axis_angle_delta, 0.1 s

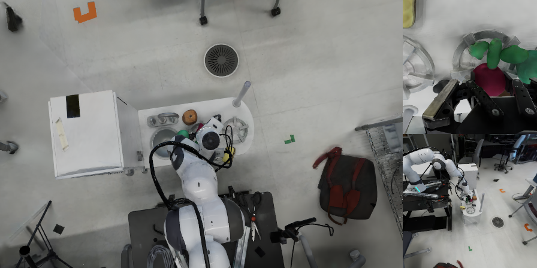R 641 -17 46, 19 8 -98, -4 100 8, 49. Camera 496 -5 1439, 10 0 -99, -10 -99 -1

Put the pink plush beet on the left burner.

position: -0.1 0.0 -0.5; rotation: -0.01 -0.10 -1.00 0.5; gripper: 0.9
